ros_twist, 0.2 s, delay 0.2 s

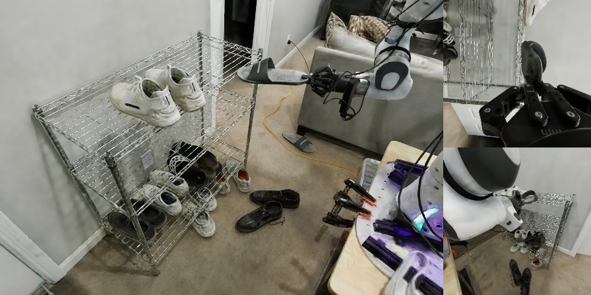R 504 -246 170, 95 28 -10, 9 6 99, 13. Camera 214 675 658, 43 -58 -69, -79 -61 2

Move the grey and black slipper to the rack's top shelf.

twist: {linear: {x: 0.092, y: 0.008, z: 0.005}, angular: {x: 0.00, y: -0.06, z: 0.00}}
gripper: {position: 0.000}
